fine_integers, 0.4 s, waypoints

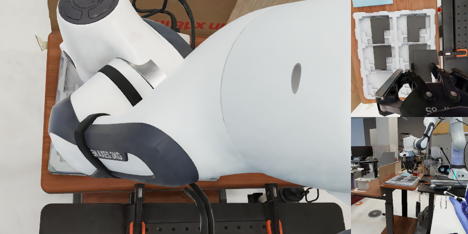R 451 125 113, -2 -22 -98, -99 13 -1, 43. Camera 148 200 851, 38 -19 -91, -9 -98 16
45090,12547,11294,19658,-22323,2333,4343

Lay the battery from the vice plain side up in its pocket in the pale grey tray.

46731,19605,7137,18324,-20380,4654,313
